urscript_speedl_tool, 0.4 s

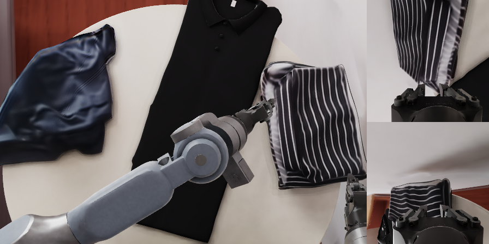R 345 949 234, 16 66 73, 7 73 -68, 25. L 185 949 411, 52 60 60, -70 71 -10, 28. Camera 1074, 0 93 36, 100 0 0

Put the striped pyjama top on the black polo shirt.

speedl(in_tool([0.002, -0.004, 0.006, -0.02, 0.00, 0.02]), a=5) # right
rq_move(198) # right
speedl(in_tool([0.004, -0.022, 0.021, 0.00, 0.03, 0.09]), a=5) # left
rq_move(188) # left
